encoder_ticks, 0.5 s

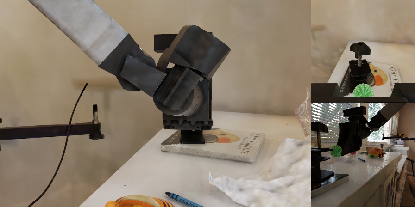R joints 9 125 81 10 -64 -34, 486 218 67, 23 94 -25, 97 -22 5, 28. Camera 421 -465 253, 0 98 -21, 100 0 0
2149,3474,2974,2165,1325,1666,28

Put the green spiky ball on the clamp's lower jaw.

2164,3519,2940,2269,1322,1728,29
